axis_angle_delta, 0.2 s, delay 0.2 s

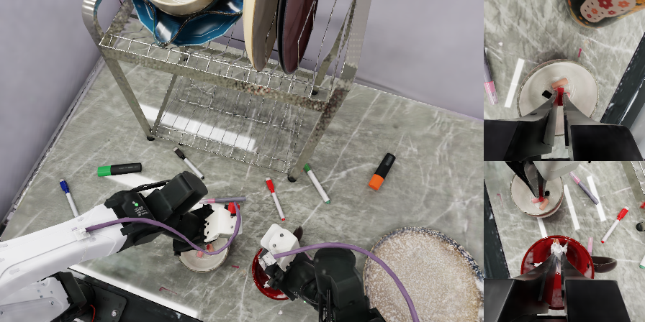R 210 -57 105, 22 77 -60, 96 -29 -2, 11. L 201 88 44, 1 -60 -80, -90 -36 26, 11. Camera 169 -9 760, 32 11 -94, 33 -94 0

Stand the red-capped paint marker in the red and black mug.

right position: 0.1 -0.1 0.0; rotation: -0.71 0.03 -0.70 0.7; gripper: 2.7
left position: 0.0 0.0 0.1; rotation: 0.55 0.84 0.00 0.1; gripper: 2.8
